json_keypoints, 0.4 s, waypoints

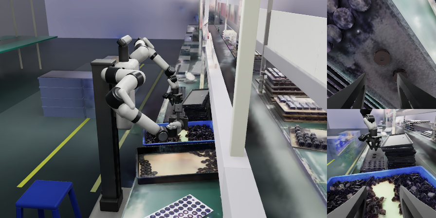R 323 -174 194, 2 100 0, 100 -2 0, 41. L 270 369 79, 0 -1 -100, -75 66 0, 40. Camera 373 -1759 824, -8 94 -34, 100 9 0
{"right": {"points": [321.1, -293.9, 194.2, 292.3, -173.5, 193.9, 353.7, -174.4, 193.9]}, "left": {"points": [270.5, 369.6, 199.0, 248.0, 388.6, 78.9, 293.0, 349.3, 79.1]}}

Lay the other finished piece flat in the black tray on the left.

{"right": {"points": [321.1, -293.8, 194.4, 291.8, -173.4, 194.1, 354.1, -174.3, 194.0]}, "left": {"points": [271.6, 370.2, 209.9, 248.5, 389.5, 89.9, 293.6, 349.9, 89.9]}}
